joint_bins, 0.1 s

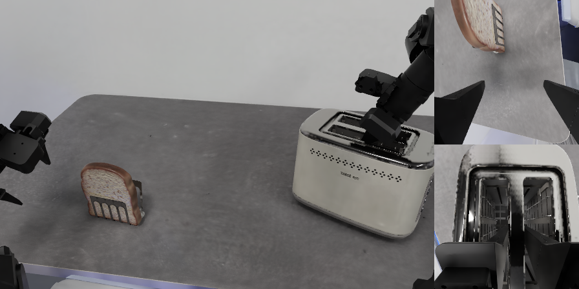R joints -4 103 98 -74 -23 -65, 374 -261 177, 19 38 -90, 89 -46 -1, 16. L joints 31 63 57 -70 21 133, 207 351 131, 37 -19 -91, -89 21 -41, 85. Camera -320 -71 547, 85 13 -50, 15 -99 0

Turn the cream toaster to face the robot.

128 128 128 128 128 128 0 128 128 128 128 128 128 254
